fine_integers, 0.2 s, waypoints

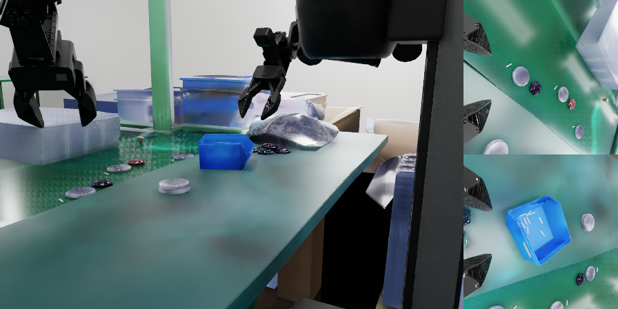R 294 -186 105, 7 67 -74, 100 -8 2, 58. L 388 372 152, 45 -54 -71, -77 -64 0, 60. Camera -196 867 257, 45 -86 -22, -88 -47 0
29384,-18554,10481,-18725,-17330,-7451,5843,38778,37242,15159,23916,-11138,9855,6017

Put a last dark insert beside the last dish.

28002,-20945,7297,-18771,-17997,-6828,5990,38778,37242,15159,23922,-11138,9850,6028
